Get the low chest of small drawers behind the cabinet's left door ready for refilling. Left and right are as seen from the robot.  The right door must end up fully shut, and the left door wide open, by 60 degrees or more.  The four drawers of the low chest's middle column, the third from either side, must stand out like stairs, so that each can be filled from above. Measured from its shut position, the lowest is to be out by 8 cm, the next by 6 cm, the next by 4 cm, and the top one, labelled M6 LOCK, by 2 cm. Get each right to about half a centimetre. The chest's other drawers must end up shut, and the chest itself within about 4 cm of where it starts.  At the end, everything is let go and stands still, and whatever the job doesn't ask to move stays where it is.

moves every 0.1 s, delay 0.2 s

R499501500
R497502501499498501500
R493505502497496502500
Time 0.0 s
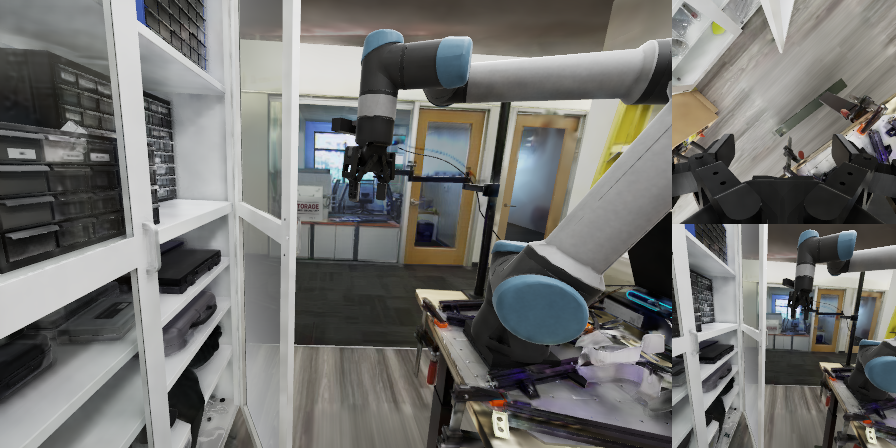C512 R520516398497600500569502572085

R490508503495493504500
R486512504493492505500
R484513506492490506500
R481515508492488508500
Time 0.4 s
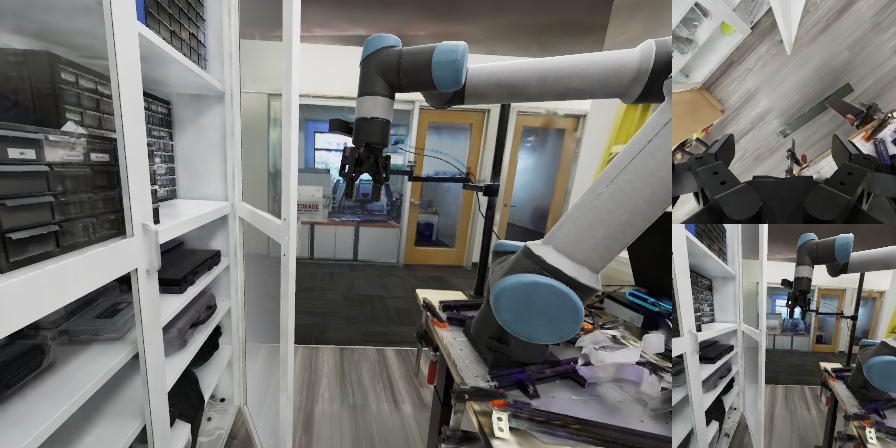C512 R517517399493600496565508576085

R479515510492486510500
R477516512493485513500
R476514514493484514500
R475514517494484517500
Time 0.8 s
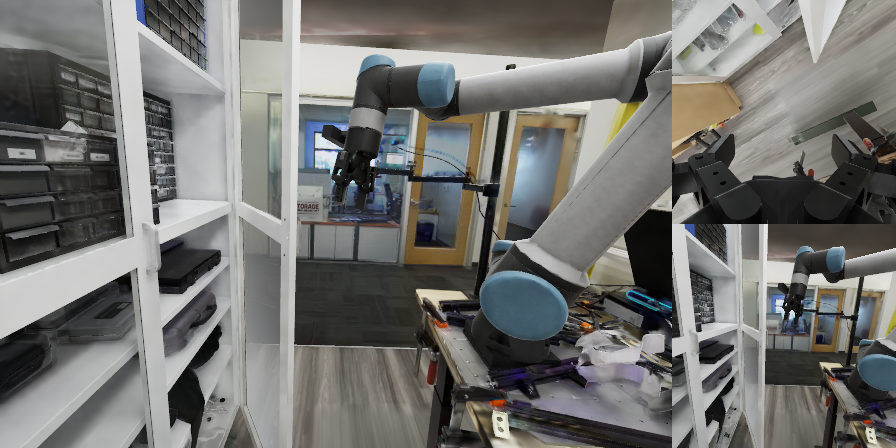C512 R509521402482597483549524584085

R475512520495484518500
R476510523497484520500
R478508525499484521500
R479506527501485523500
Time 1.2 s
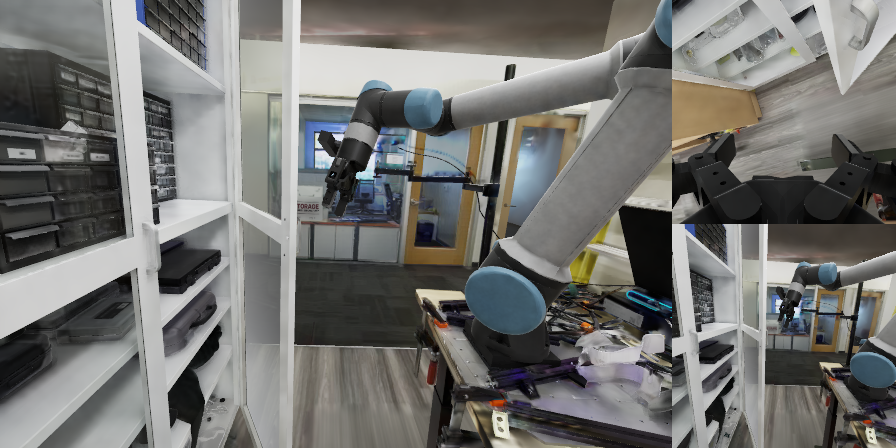C512 R500524408467591474527536589085

R481505529503486523500
R484502531505487524500
R487501531507488523500
R490499531508490523500
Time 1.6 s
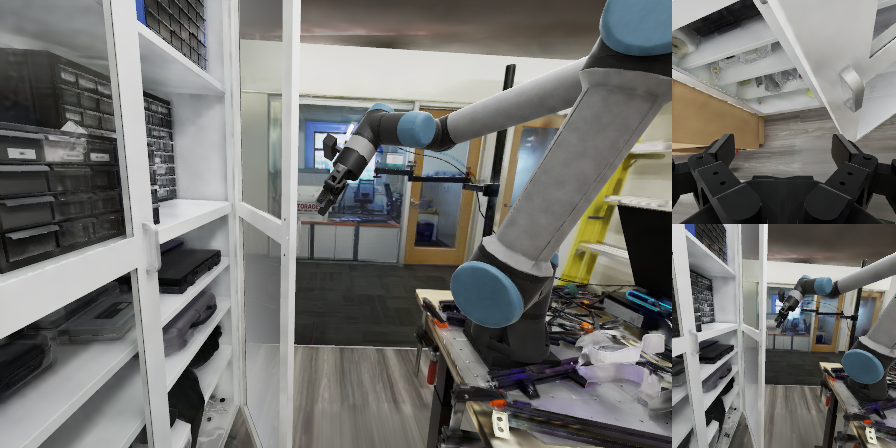C512 R492525419448579468499537593085

R492499529509491521500
R494498528510492520500
R496497526510494518500
R499497524509495517500
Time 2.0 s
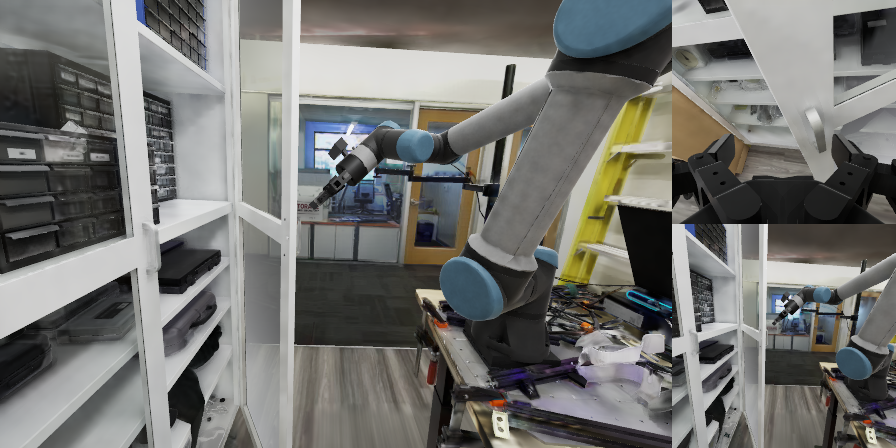C512 R488523430431565468478523595085

R500498520508496514500
R501499516507497511500
R501500511505499508500
R502501507503499505500
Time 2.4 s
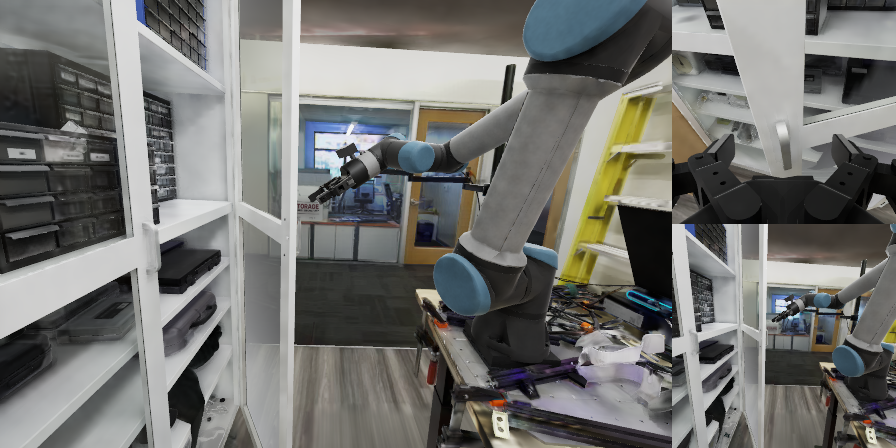C512 R487521439420553471468504595085

R501502502
R501503500
R500503499
R500503500
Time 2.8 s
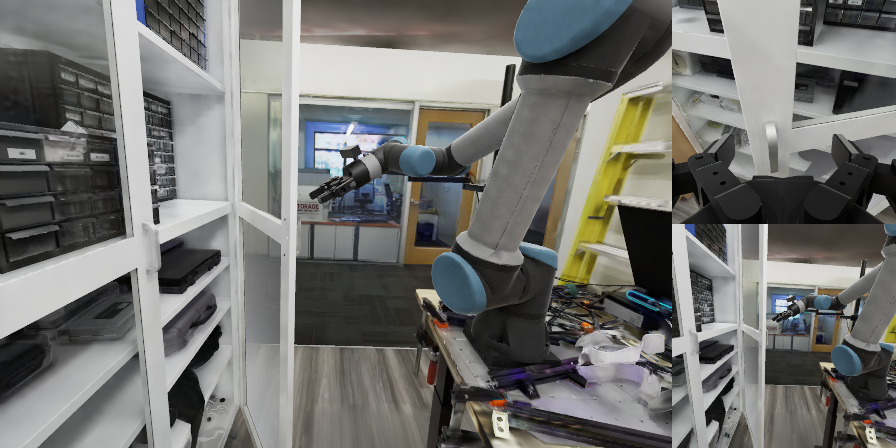C512 R488520441418550472467499594085

R500503499
R501503499
hold
hold
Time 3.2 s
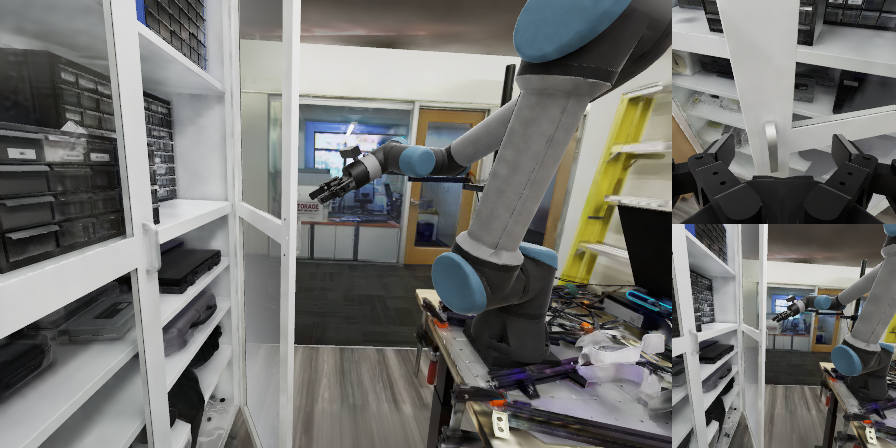C512 R488521441418550472467499594085

hold
hold
R497501497500500500460
R494502495500500500460
R491502493500500500460
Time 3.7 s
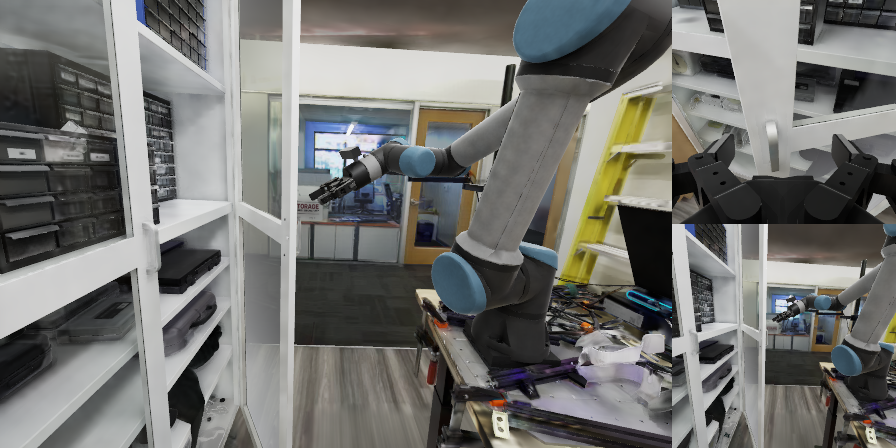C512 R488521441418550472467500594084

R491501494500500500460
R491501494500500499460
R491501494499500499460
R491501494499500499465
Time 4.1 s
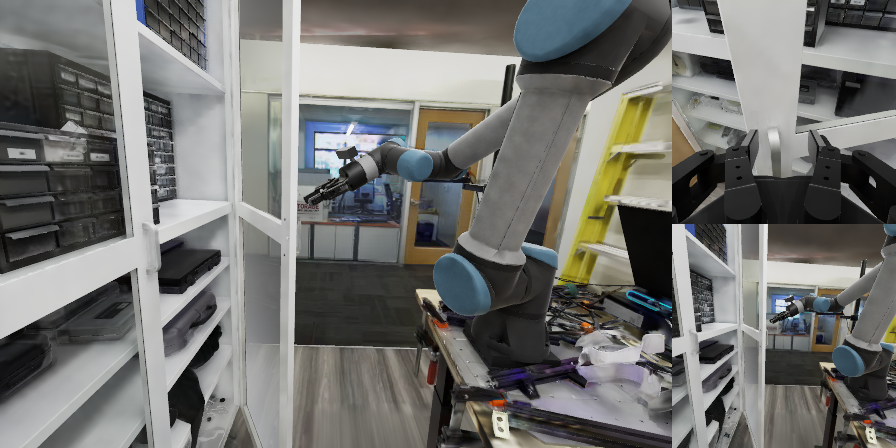C512 R485521439418550472467499594035

R491500494500500500480
R490499495501500500495
R490499495
R491500495
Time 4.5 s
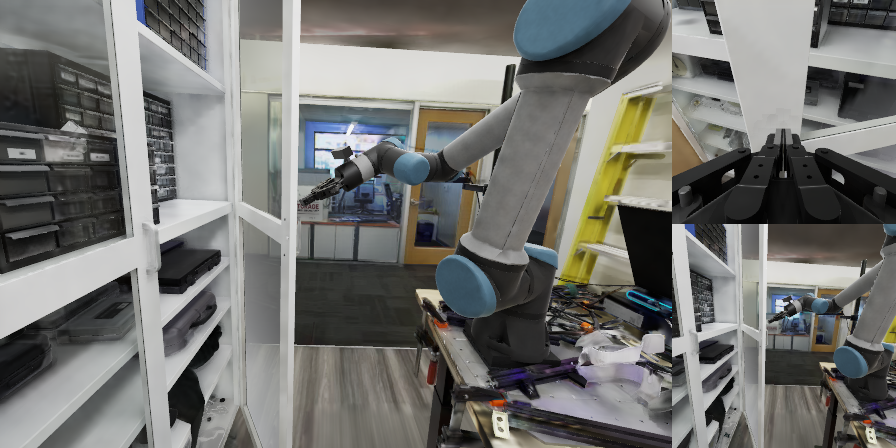C512 R482522437418550471467500594001

R493500496
R493500496
R493500497
R493499496
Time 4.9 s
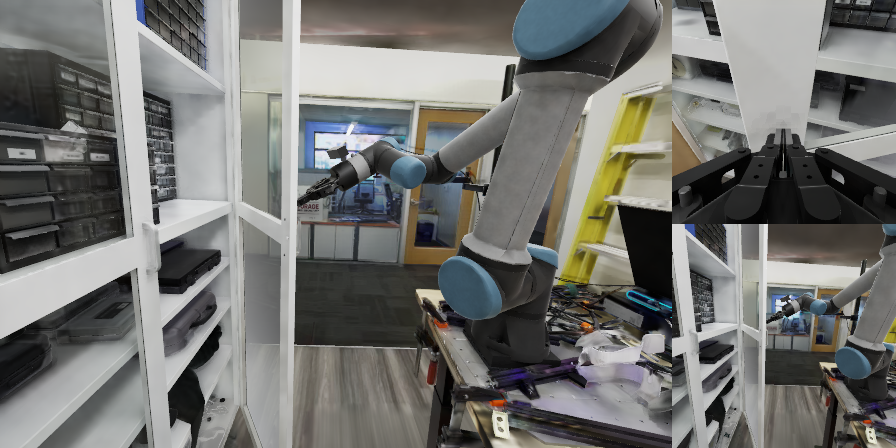C512 R479522435418550472467500594001

R493499497500501500499
R493499496
R492499497
R492500495500501500499
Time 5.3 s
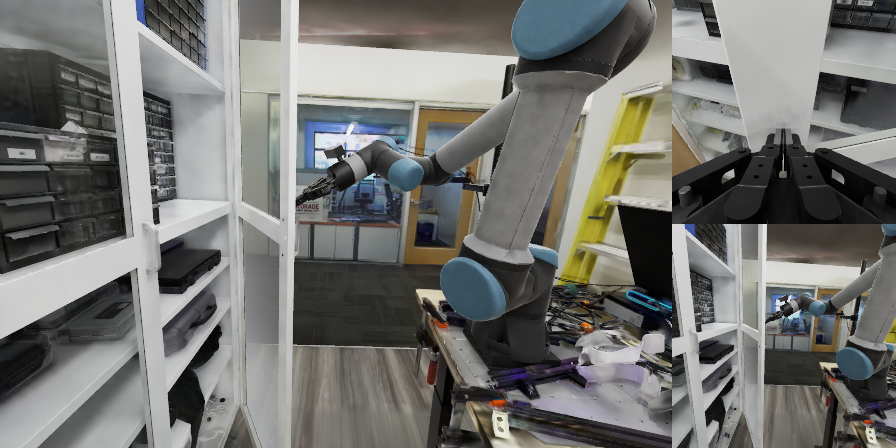C512 R477521433418550472468500595001

R490500495
R489500494500502500499
R488500494
R487500493500502500499
